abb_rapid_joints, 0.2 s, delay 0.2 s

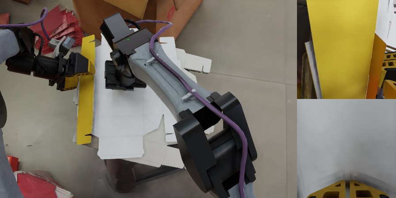R joints 37 143 119 -54 -12 30, 400 116 12, 4 29 -96, 14 -95 -28, 0. L joints 17 139 94 -60 56 15, 416 213 14, 10 -84 -54, 11 -53 84, 71. Camera 118 7 700, 34 4 -94, 10 -99 0
T_ROB_R: MoveAbsJ [37.3,143.5,119.5,-54.1,-12.0,30.4], vmax, fine, tool0;
T_ROB_R: g_MoveTo 0.0;
T_ROB_L: MoveAbsJ [16.9,138.9,94.4,-60.1,56.0,15.4], vmax, fine, tool0;
T_ROB_L: g_MoveTo 71.4;

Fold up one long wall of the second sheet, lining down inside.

T_ROB_R: MoveAbsJ [37.0,142.7,118.0,-55.3,-10.3,29.4], vmax, fine, tool0;
T_ROB_L: MoveAbsJ [18.9,140.0,96.3,-63.1,56.5,18.7], vmax, fine, tool0;
T_ROB_L: g_MoveTo 72.0;
